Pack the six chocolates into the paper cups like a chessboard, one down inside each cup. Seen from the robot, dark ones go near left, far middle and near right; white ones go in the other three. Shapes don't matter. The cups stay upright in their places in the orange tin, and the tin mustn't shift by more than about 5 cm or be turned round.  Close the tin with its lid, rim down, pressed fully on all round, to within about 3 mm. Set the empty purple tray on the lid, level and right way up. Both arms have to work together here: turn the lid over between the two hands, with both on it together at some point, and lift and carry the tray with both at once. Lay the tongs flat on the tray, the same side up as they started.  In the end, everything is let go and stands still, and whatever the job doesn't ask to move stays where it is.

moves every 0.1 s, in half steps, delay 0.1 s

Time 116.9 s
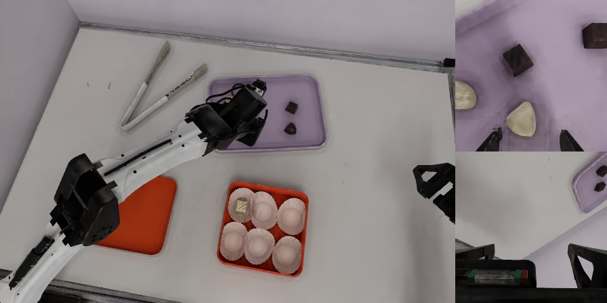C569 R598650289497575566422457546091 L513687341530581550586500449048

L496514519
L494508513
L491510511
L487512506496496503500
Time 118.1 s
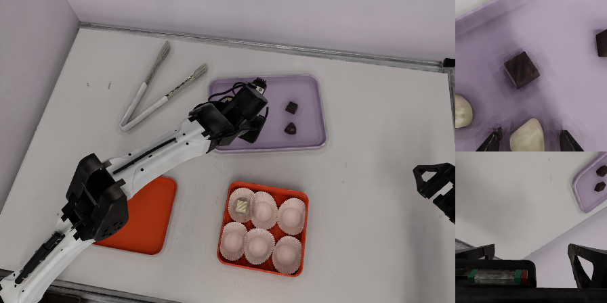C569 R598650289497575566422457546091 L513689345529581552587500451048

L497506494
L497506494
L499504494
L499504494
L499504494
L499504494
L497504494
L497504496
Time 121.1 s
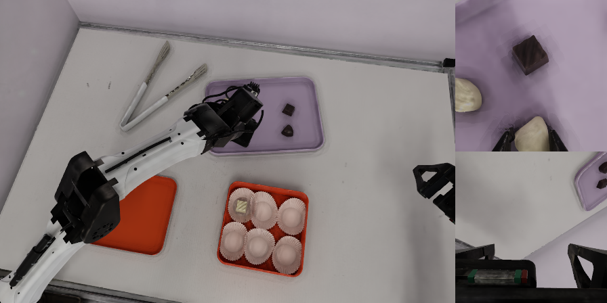C569 R598650289497575566422457546091 L504687337522586546587504452028

L488314381509528491490
L501344359507546495490
L515404339503570504490
L523452325498588512490
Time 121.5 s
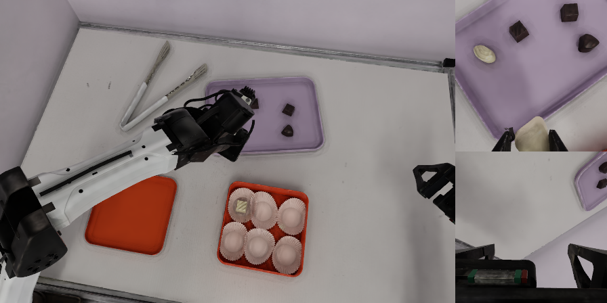C569 R598650289497575566422457546091 L503666318529586543579503439028

L529478323494600517490
L528484321494608517490
L528476319494610515490
L526468317494612513490
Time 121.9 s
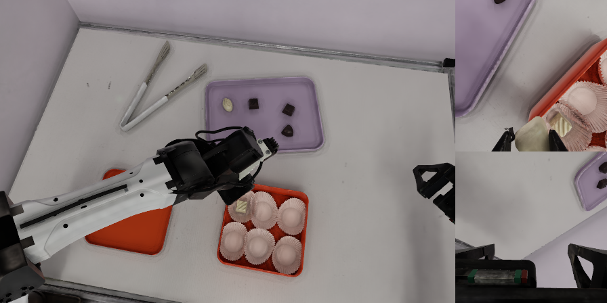C569 R598650289497575566422457546091 L507669296533591523548505412028

L521464330495604511490
L520460346495596509490
L517456389496574503490
L514464423498554500490
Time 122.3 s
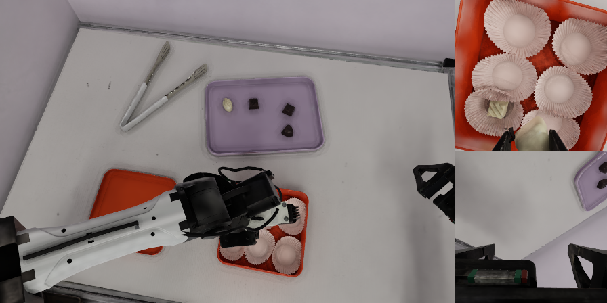C569 R598650289497575566422457546091 L511668269531595501497502400028

L504482457498534500490
L499490476498520500490
L502486486499514496490
L507478489501510492490
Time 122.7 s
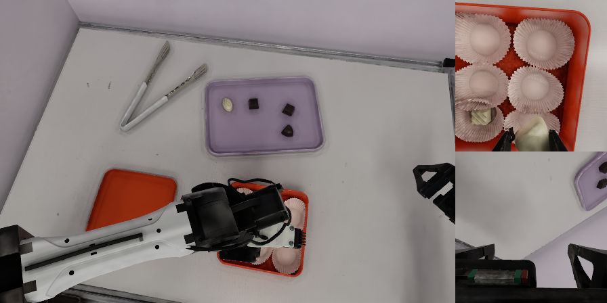C569 R598650289497575566422457546091 L511669265527596496486500401028

L509476489501508492490
L509476489501508492490
L509476491501506492490
L507476493501504492490
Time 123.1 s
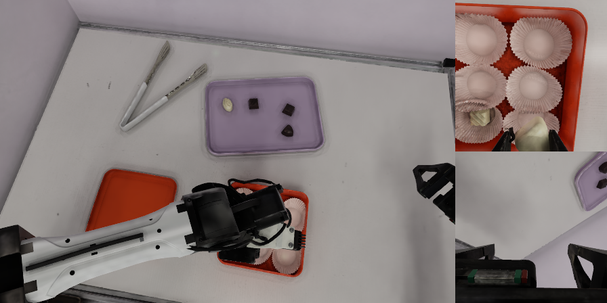C569 R598650289497575566422457546091 L511669264527596496484500401028

L507478495501502492490
L506478499501502494490
L504480501501500494490
L504482501
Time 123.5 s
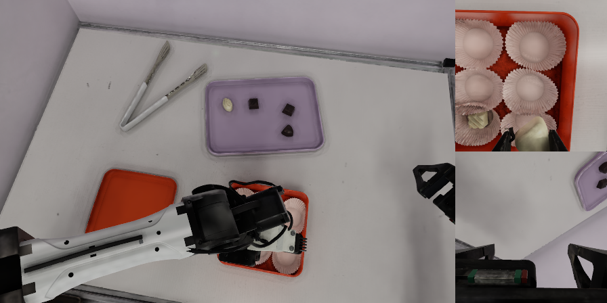C569 R598650289497575566422457546091 L511668263529596495482500402028

L504488501
L502494502
hold
hold
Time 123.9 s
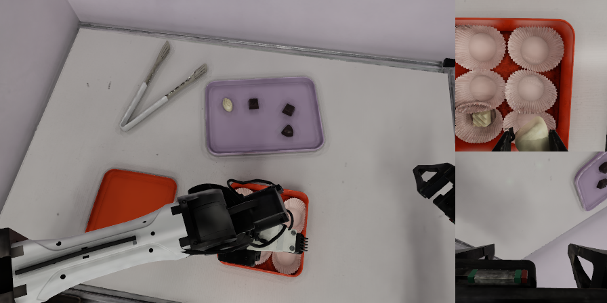C569 R598650289497575566422457546091 L512666263530595495482501402028

hold
L506520501
L510536501
L518562500
L520590497
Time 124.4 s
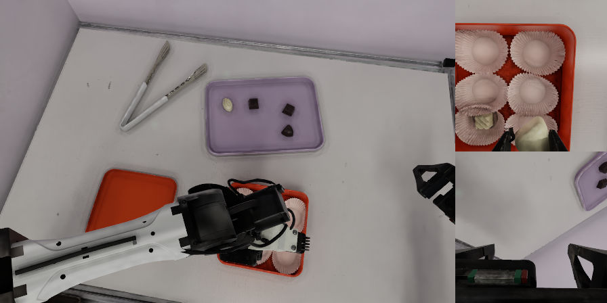C569 R598650289497575566422457546091 L513665264533594496482502402028

L516614496497498508490
L509632495496498513490
L501628496496496513490
L496612497497496510490
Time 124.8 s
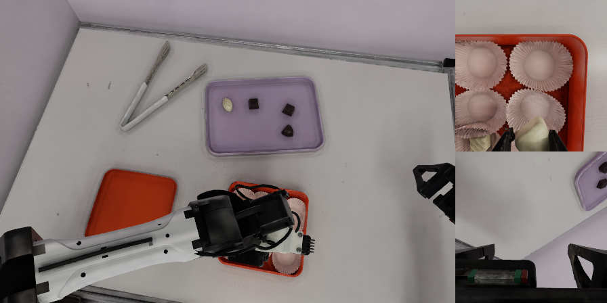C569 R598650289497575566422457546091 L517673264535594496481503402028

L494590499497496508490
L494578499497496508490
L492572499497498510490
L485572496498496512490
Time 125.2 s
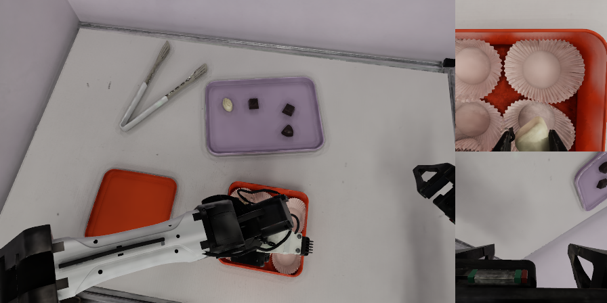C569 R598650289497575566422457546091 L518679264536593497481504402028

L481570494496498515490
L477566495496498515490
L479562495496498515490
L479560495496498515490
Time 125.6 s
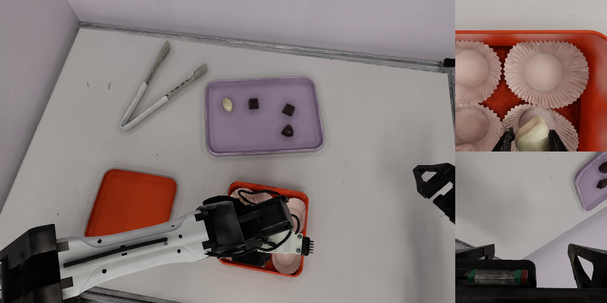C569 R598650289497575566422457546091 L519680264537593497481504402028

L477562495496498515490
L477560495496496515490
L479556495496498515490
L486536498497498510490
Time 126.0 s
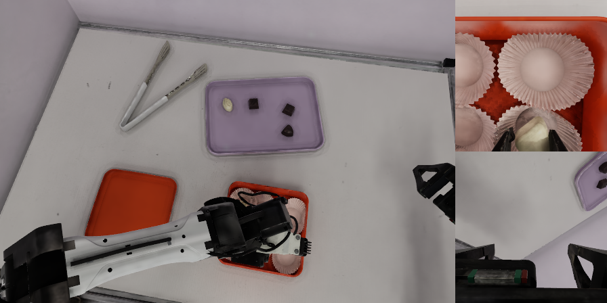C569 R598650289497575566422457546091 L517685263533594496481502402028

L494512501
L498496502
L498496502
L498496502
L498496500
L498496502
L498496502
L498496500
L498496500
L498496500
L498496500
L498496502502500500514
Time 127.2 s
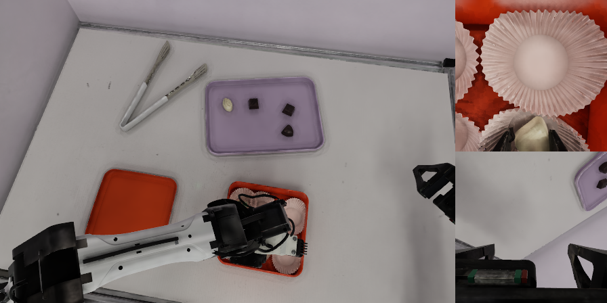C569 R598650289497575566422457546091 L516689263531595495482500402028

L498496500502500500508
L498496500500500500506
L500496500
L502496498
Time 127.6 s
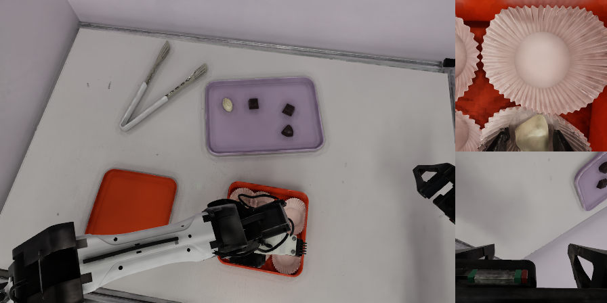C569 R598650289497575566422457546091 L516689263530595496482501402036

L502496500
L502496500
L502474500
L502452500
L490404501
L483354506
L474328530505488489500
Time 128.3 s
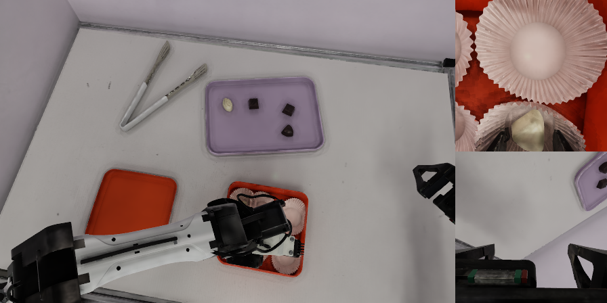C569 R598650289497575566422457546091 L513684263526596494482499402036

L466328551508476485500
L464394596513446480500
L467462642517420479500
L473516671519400477500
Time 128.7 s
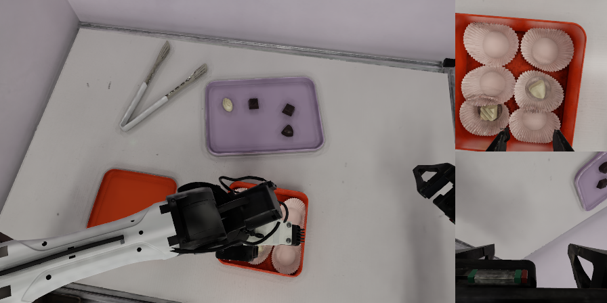C569 R598650289497575566422457546091 L508662271536593504499505400036

L484538684523390473500
L497530688528388466500
L504516691533386461500
L504516695535384459500
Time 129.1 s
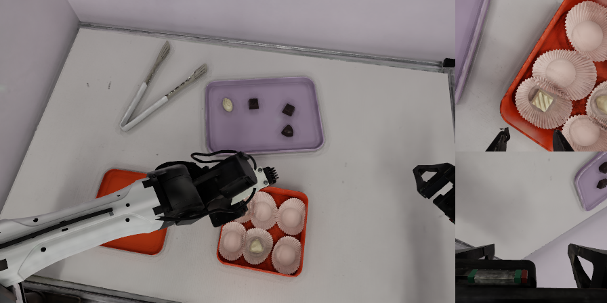C569 R598650289497575566422457546091 L503668294534589531548512413036

L496532696533382463500
L486544698530382466500
L487534700531380463500
L487512691535386463500
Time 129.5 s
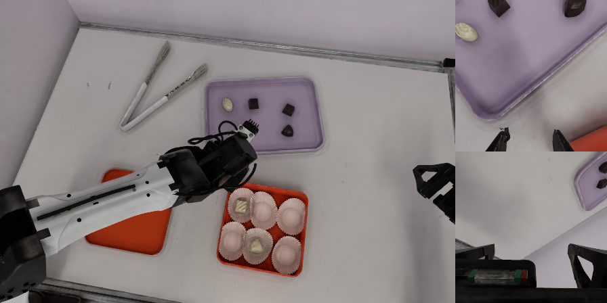C569 R598650289497575566422457546091 L501678318520581555586512451036

L484500678536394465500
L480498636531416474500
L473504597522434483500
L471508556513458492500
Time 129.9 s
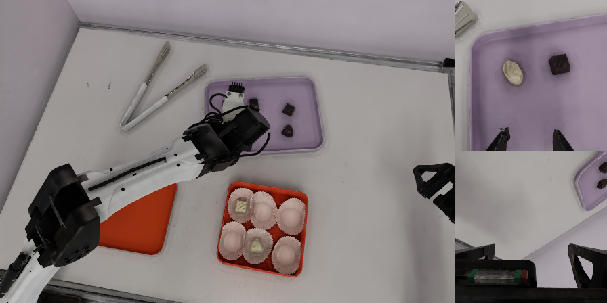C569 R598650289497575566422457546091 L502678338507571570599502488036

L476504533510472499500
L479502525508482501500
L483502524508488501500
L487504524506490503500
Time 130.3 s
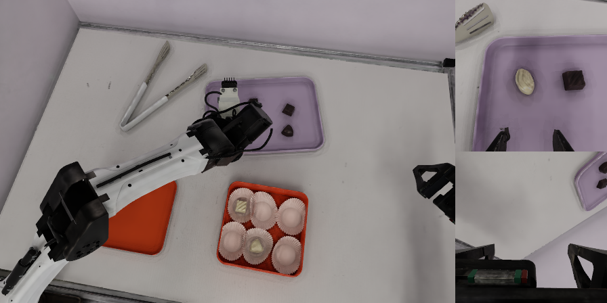C569 R598650289497575566422457546091 L500678341501570572600499500035

L487506524506492503500
L489504522506492503500
L490506515504494501500
L497500508
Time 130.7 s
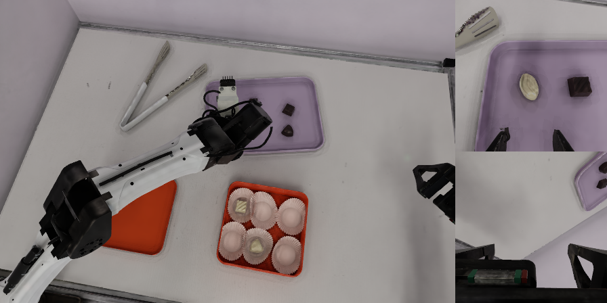C569 R598650289497575566422457546091 L499679343497568573600501503035

L503496504
L506492501
L506494499
L506494499
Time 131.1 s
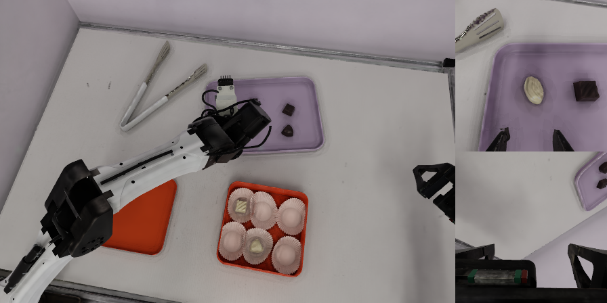C569 R598650289497575566422457546091 L498679344496568574600501504035

L506496499
L506496499
L504496499
L504496499
L504498497
L504498497
